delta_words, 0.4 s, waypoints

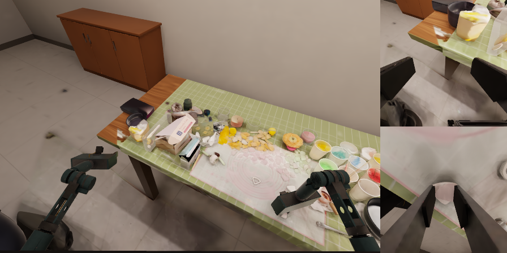R 394 800 263, 0 100 0, 96 0 26, 26. L -403 731 503, 0 65 76, 100 1 0, 80. Base. Camera 824, 0 73 69, 100 0 0

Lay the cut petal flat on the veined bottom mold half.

R left 1 down 3 near 1 tipaway 0 open 15 L left 1 tipaway 0 B500500500
